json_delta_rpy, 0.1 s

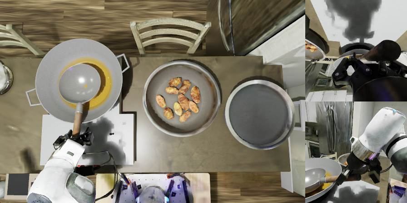R 409 302 226, 50 6 -87, -12 99 0, 69. Camera 454 -13 1011, 10 1 -99, -1 -100 -1

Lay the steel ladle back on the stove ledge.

{"arm": {"position": {"x": -0.1, "y": 0.8, "z": 0.2}, "rotation": {"roll": -0.2, "pitch": 0.0, "yaw": -0.1}, "grip": 0.78}}
